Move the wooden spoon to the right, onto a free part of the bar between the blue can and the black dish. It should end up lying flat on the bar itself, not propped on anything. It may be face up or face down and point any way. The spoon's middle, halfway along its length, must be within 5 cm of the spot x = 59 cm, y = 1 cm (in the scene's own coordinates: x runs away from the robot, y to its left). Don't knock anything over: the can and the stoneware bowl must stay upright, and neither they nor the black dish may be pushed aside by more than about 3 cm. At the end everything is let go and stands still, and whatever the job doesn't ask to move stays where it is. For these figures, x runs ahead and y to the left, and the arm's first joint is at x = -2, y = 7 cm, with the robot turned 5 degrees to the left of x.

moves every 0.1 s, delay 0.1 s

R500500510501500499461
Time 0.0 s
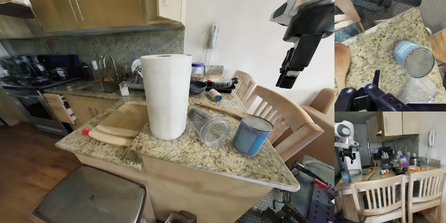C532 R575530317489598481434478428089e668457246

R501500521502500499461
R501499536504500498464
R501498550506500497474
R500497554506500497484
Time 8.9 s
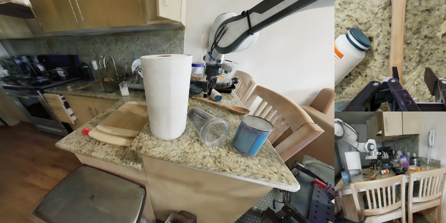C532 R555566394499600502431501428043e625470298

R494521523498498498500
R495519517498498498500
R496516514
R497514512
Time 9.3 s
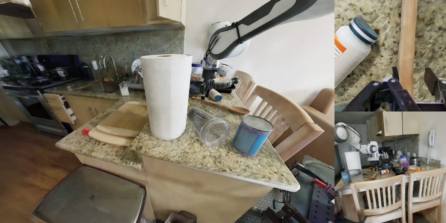C532 R554572397500600501430501428043e622473302

R498513511
R498513511
R498513511
R498514511
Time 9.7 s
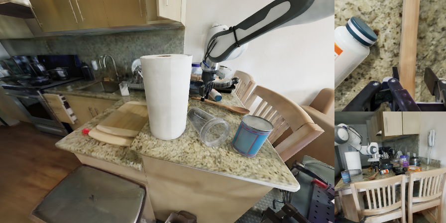C532 R554574397501600500430501428043e622474303

R498512511
R498510511
R498508510
R498506510
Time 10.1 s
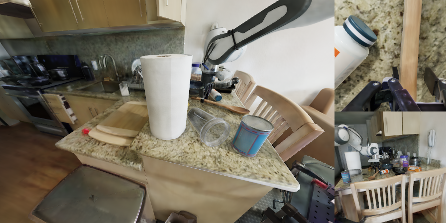C532 R554576397501600500430501428043e621475303

R498505510
R498505510
R498505509
R498504508
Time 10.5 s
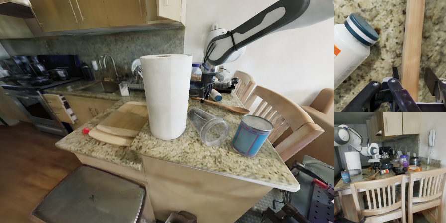C532 R554577398501600500431501428043e621476304

R498502505
R498500502
hold
R501499498
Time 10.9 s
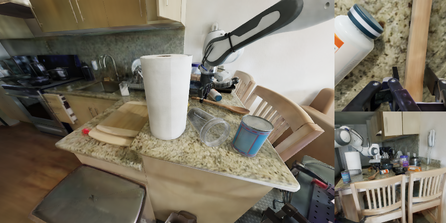C532 R553578400501600501432501427043e620477305

R501499498
R501499497
R501499497
R501499497
R501499497
R501499497
R501499497
R501499497499499500460
R500499496499498500460
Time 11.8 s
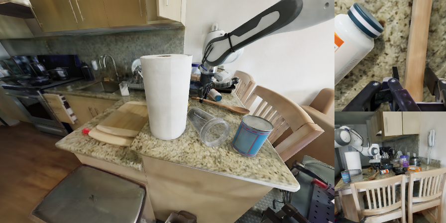C532 R553577400500600501432501427041e620477305

R499499495499498500460
R499500495500498500469
R499501496500498500473
R499501496500498500473
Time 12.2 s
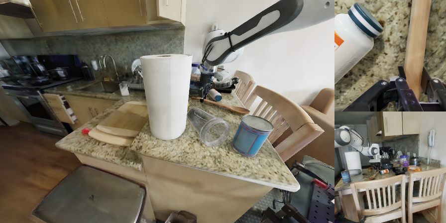C532 R553577400500600500433500426027e620477305

R504495493500497500473
R509489489500495500490
R514482485500491500490
R517475483500488500490
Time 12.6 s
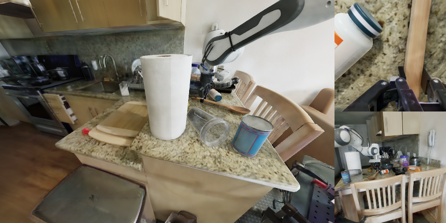C532 R554576398501600500436500423027e621476304

R519472482500484500490
R520472482501482500490
R520477483501481500490
R519482485501481500490
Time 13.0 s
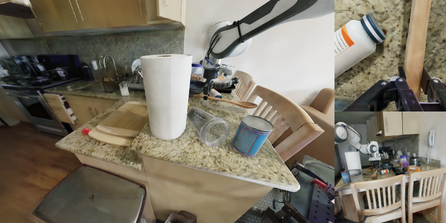C532 R557569394500600499450499414027e624472300

R516488488501484500490
R514491491501486499490
R511494494501491499490
R509496496502495499490
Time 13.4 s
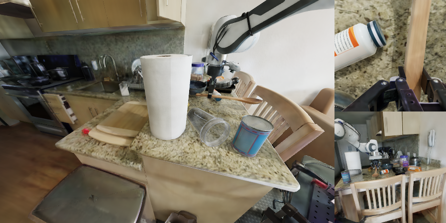C532 R560567391500600499462498408027e627469298

R507497498502498499490
R506497500
R506497501
R506496502
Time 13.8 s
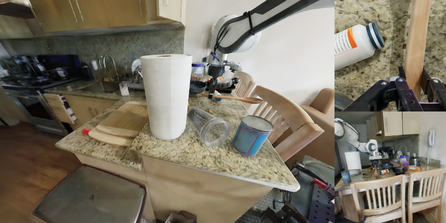C532 R560566390500600498464498407027e628468297

R505497502
R504497502
R501499501
hold
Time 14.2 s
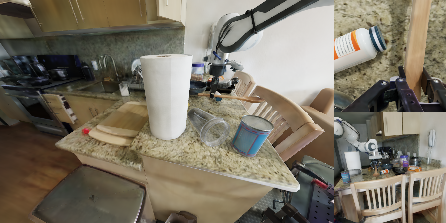C532 R562565390501600499465500406027e629467296

R499501501
R499502502
R499501502
hold
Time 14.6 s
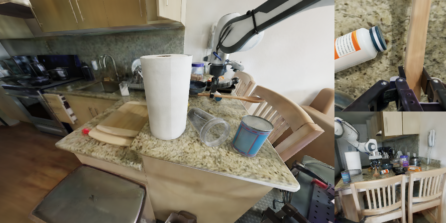C532 R562566390501600500465500406027e629467296

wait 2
R501499499500497500490
R502498498500494500490
R505497496500487500490
R507496493500482500490
R509496491500479500490
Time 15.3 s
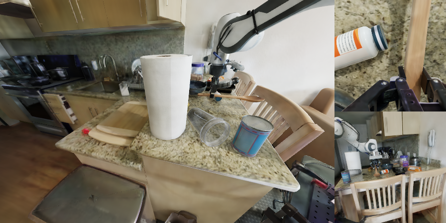C532 R562565390501600500471501404026e629467296

R510496490500477500490
R511497489500476501490
R511498489500476501490
R511499489499475501490
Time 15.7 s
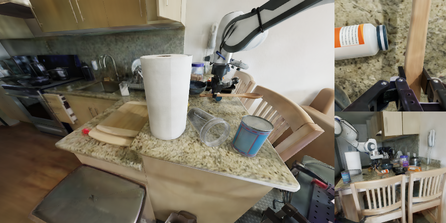C532 R565565388501600500494500400027e631465294

R510500489499475500490
R509502490500475500490
R508504491500475501490
R508507491500475501490
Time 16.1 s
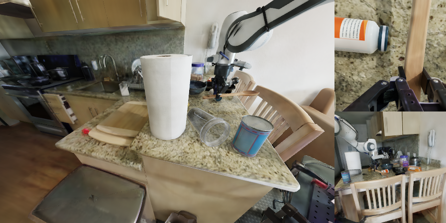C532 R567565386501600500515500401027e633464292

R508508492500476501490
R508511493500478501490
R507514494500479501490
R505515495500484501490
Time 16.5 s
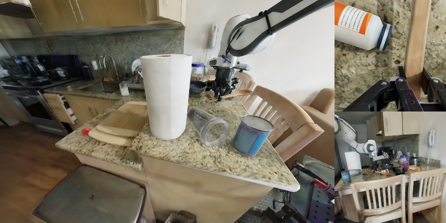C532 R569569384500600500539500408027e634463291

R503515496500488500490
R502513497500492500490
R501511499500494500490
R500508500500495501490
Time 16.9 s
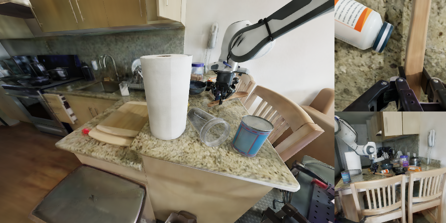C532 R570573383501600500547500412027e634463291

R500508502500496501490
R499509502500497501490
R499511502
R498510502
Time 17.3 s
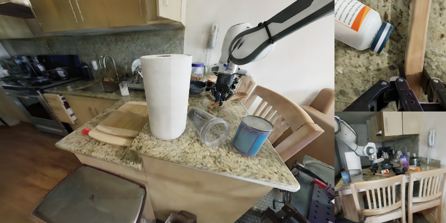C532 R570575382500600500549500413027e634463292

R498508503
R498506503
R498504504
R498504504
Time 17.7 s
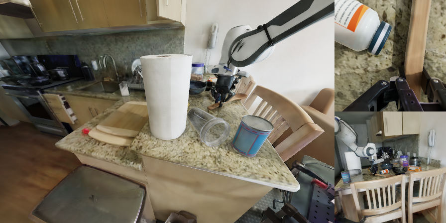C532 R570576382500600500549500413027e634464292

R498503503
R498503503
R497501502
R497500502
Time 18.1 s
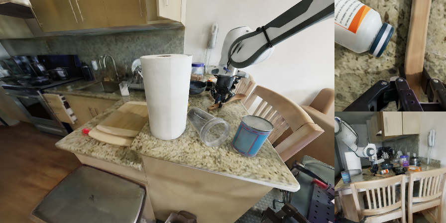C532 R571577383500600500550500413027e633464292

R497499502
R498499501
hold
hold
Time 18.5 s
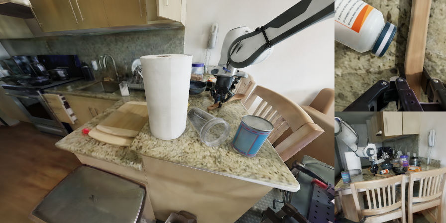C532 R570577383500600501550500414027e633464293

hold
hold
hold
R500500498499500500533
R500500498499500500533
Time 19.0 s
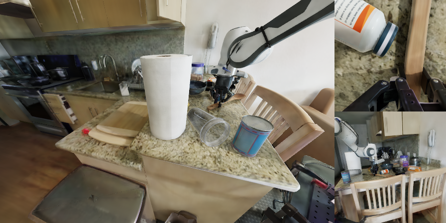C532 R570577383500600501550501413027e633464293

R500499498499500500533
R501499499499500500525
R502493499499500499516
R503487500500500499507
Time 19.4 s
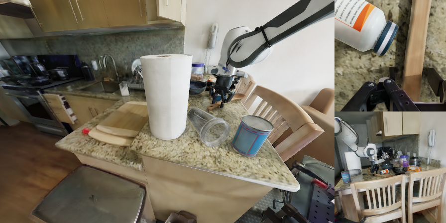C532 R570577383499600500550500413056e633464293

R505476501
R509467502
R514460502
R517455503
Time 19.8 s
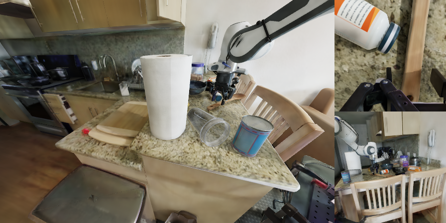C532 R570570385500600500550500413060e634463292

R522449504
R526444506
R528444507
R529445508
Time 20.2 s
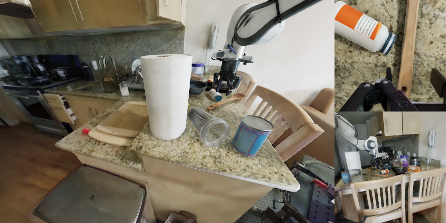C532 R576556387500600500550500414060e637461289

R525454507
R522462505
R515476502
R509488500
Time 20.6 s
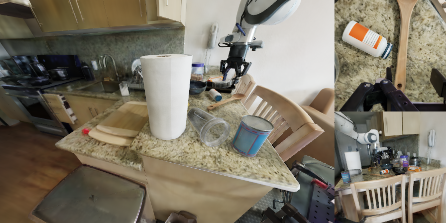C532 R582543390500600501550501414060e640460286

R505495498
R504498497
R504499497
R504499498
R503498498
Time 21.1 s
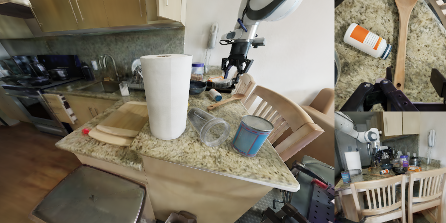C532 R583542390500600500550500414060e640460286

R503498498
R501498498
R500498498
R500499498
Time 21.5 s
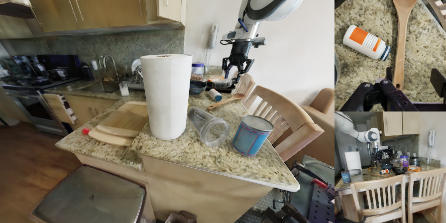C532 R583542390500600500550500413060e640460286

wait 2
R501502499
R501502499
R501502499
hold
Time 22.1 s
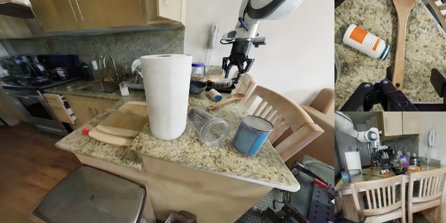C532 R583542390500600500550500413060e640460285

hold
hold
hold
hold
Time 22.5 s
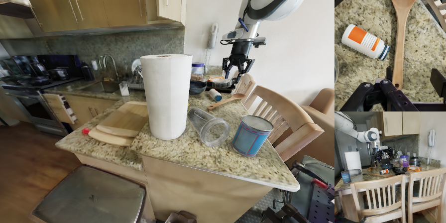C532 R584542389500600500550500413060e641460285

hold
hold
hold
hold
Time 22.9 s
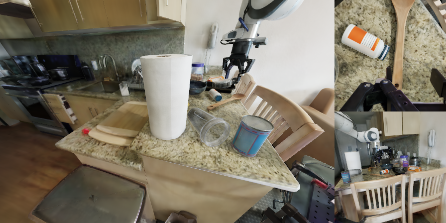C532 R584542389500600500550500413060e641460285

hold
hold
hold
hold
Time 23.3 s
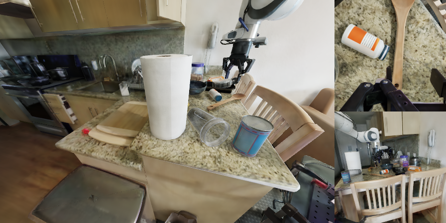C532 R584542389500600500550500413060e641460285

hold
hold
hold
hold
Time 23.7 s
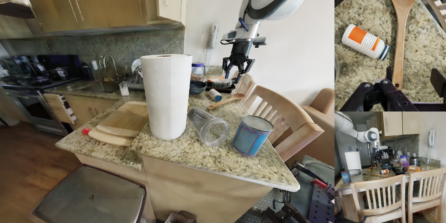C532 R584542390500600500550500413060e641460285

done
